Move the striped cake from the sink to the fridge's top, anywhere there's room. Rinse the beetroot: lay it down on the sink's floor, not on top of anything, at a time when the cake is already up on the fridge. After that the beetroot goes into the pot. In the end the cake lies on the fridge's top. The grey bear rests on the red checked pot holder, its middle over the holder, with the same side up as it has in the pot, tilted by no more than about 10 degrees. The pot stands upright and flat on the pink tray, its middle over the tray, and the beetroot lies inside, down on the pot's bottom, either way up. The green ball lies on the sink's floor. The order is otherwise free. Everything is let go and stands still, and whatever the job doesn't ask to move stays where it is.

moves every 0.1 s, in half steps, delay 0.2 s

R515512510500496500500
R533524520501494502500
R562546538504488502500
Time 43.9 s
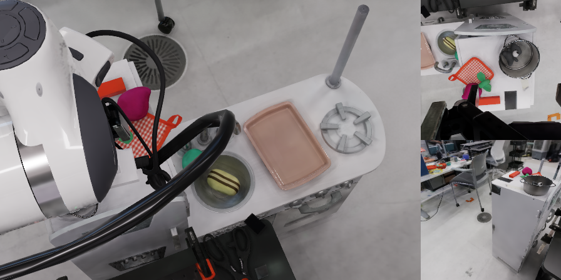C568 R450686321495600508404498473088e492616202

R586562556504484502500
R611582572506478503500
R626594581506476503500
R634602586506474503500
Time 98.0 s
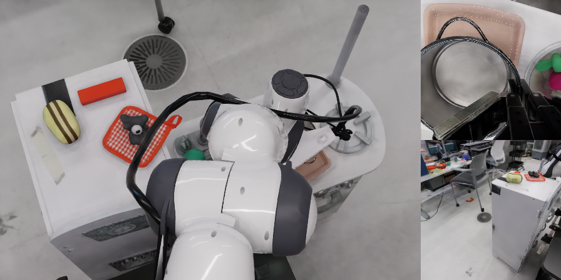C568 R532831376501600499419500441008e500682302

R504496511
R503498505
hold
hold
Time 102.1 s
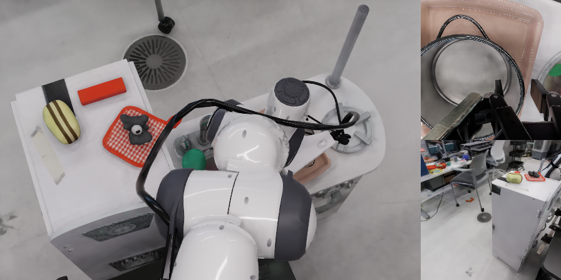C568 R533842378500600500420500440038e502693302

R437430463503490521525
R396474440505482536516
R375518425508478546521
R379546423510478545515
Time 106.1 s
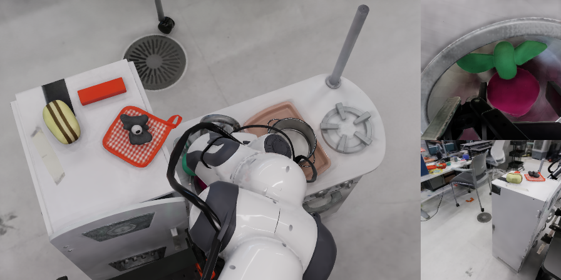C568 R497867365464593505436479426070e513711298

R503510510500498493500
R502510508500500496460
R503510505500502496460
R505508501500502496460
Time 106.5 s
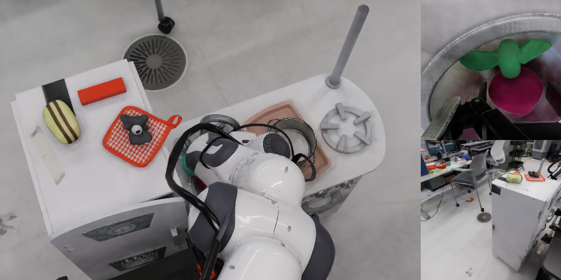C568 R497867366464593505437480425069e512711298

R506504499498502497460
R505502497499502498460
R503502498499500498460
R503500498500500500460
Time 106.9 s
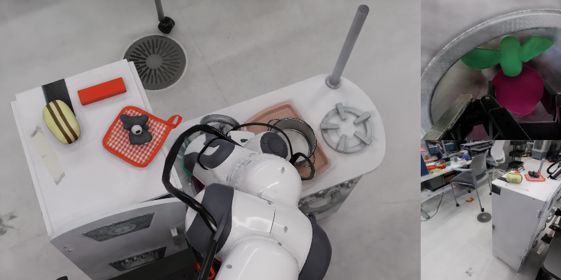C568 R497868367466594505436481426053e511713298

R503500498
R503500498
R503500498
R503500498
R503500498
R503500498
R503500498
R503500498
R503500498
R503500498
R503500498
R503500498
R508478498
R512456497
R531418494
R547384489
R558340480497496499490
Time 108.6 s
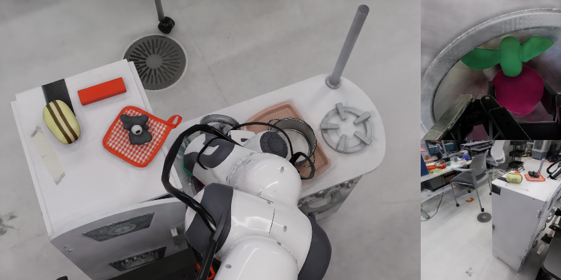C568 R497867367466594505436481426053e512711298

R566310473497490495490
R575298477493472481490
R585294483490458467490
R610324517488448456490
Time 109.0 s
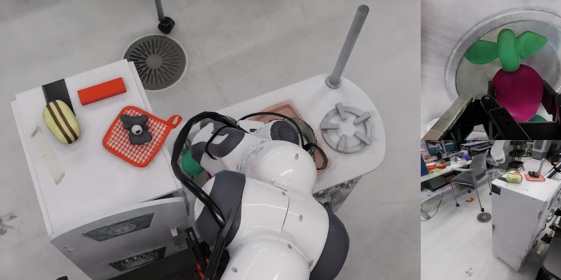C568 R503852368468594505437482425053e515697298

R622362542485444451490
R613418555484446456490
R611468563484452461490
R595502560486460469490
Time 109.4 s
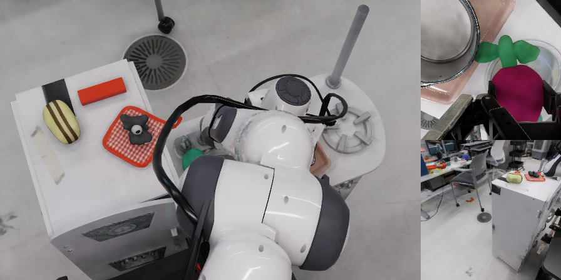C568 R522829373489599496455491411052e510679299

R587520558488466475490
R561524545490472483490
R549522541495478487490
R550518538500484488490
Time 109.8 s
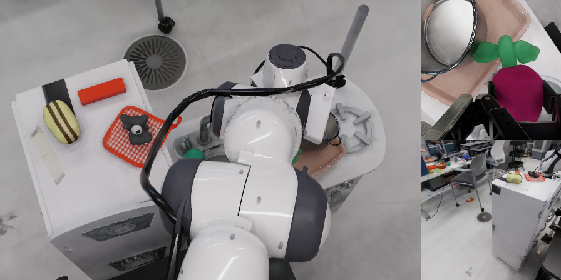C568 R535826379507599488470491405052e505684301

R544516523500490493490
R518512511499492498490
R500506507499494503490
R491502505499494505490
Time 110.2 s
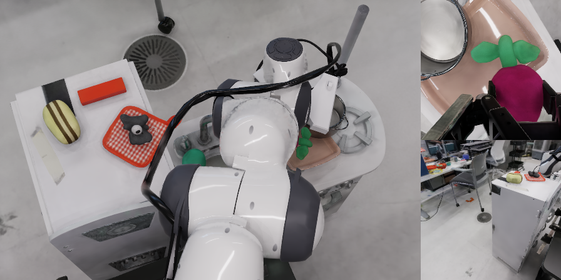C568 R542828383514598488475492403052e504690302

R490500503499496505490
R488500500499496505490
R489500497
R491500496
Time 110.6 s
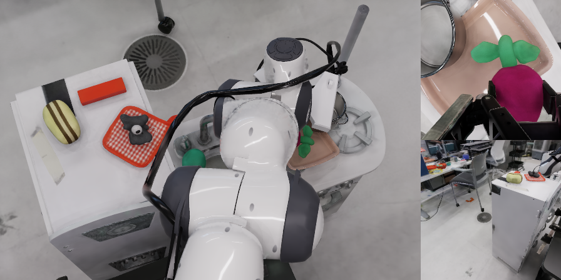C568 R543828385515598489478493403052e504692302

R494500497
hold
hold
hold
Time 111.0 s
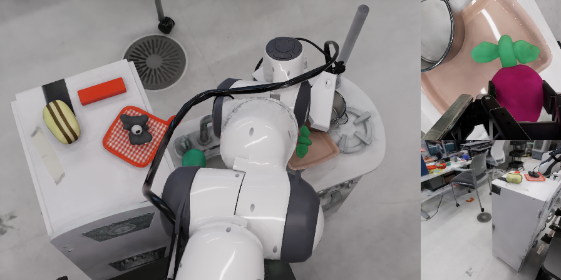C568 R541828384514598489479492403052e504692302

hold
hold
hold
hold
hold
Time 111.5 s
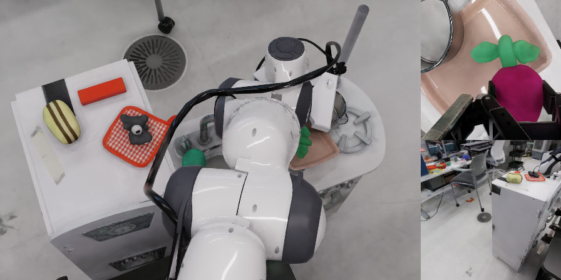C568 R541828384513599489478491403052e505691302

hold
R500476500
R502454499
R499414498
R498380492
R486342480496500498490
R475318468497498495490
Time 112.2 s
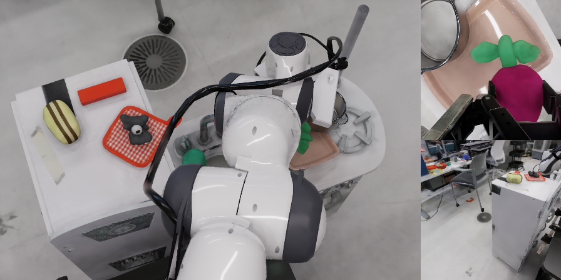C568 R542825386513599489478492403052e505690302

R455306455496496493490
R442304444496492489490
R435306432496492486490
R436310426497492483490
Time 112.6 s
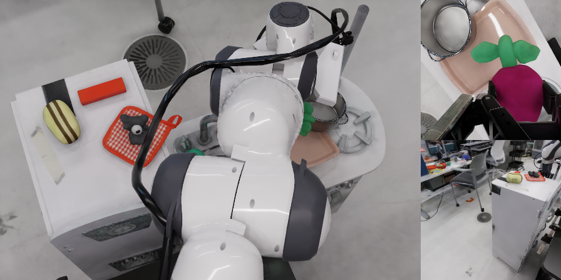C568 R540803389513599491479493402052e503673299

R436312422499494482490
R439314422499496482490
R431320422501496481490
R424326422502496483490
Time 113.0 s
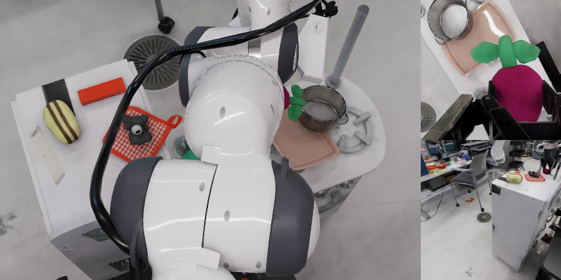C568 R529773384518598491486494401052e494649289

R408344417503496482490
R394358414503496482490
R378384407503494482490
R366404405503494482490
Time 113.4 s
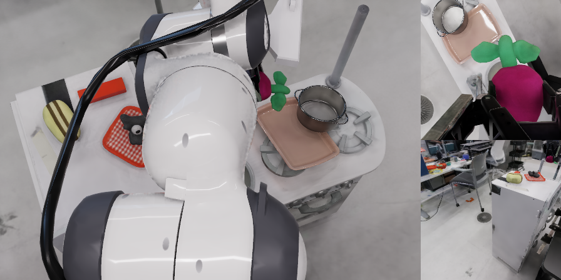C568 R516748377525597492489494401052e488633275

R355434402505494481490
R349456403505496481490
R347478404506496483490
R349494408506496483490
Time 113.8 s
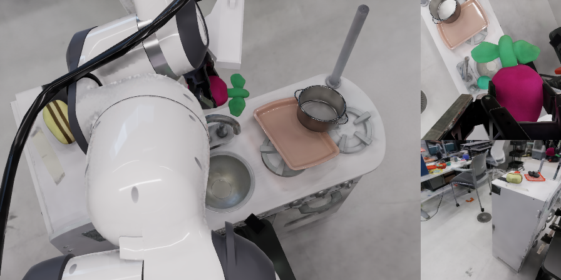C568 R493734366531595493494494400052e481623262

R354500412506496483490
R356504415507498484490
R354504421509498483490
R355502422509498483490
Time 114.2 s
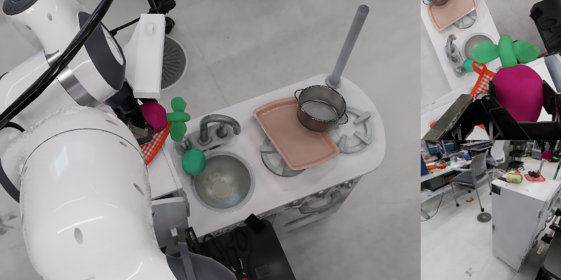C568 R467733353537593494498494400052e476620254

R358516428509496483490
R361530433509496483490
R400568456509498488490
R435598480508500490490
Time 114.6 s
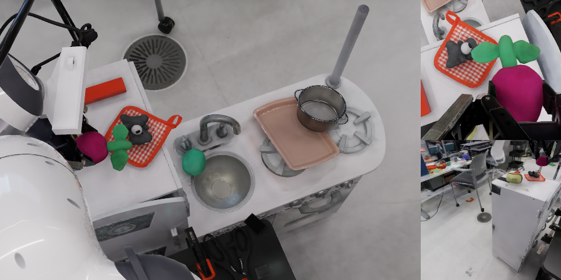C568 R442735340542591495501494400052e470621252

R474604503508504493490
R495602519509504495490
R500582523510504497490
R500562523511502498490
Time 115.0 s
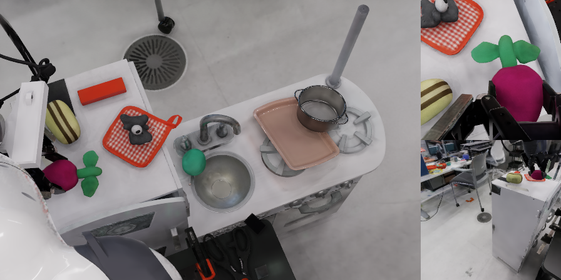C568 R431746333546589495503494400052e465624256

R497546523512502500490
R497536523512502500490
R499522522512502500490
R500514521512502500490
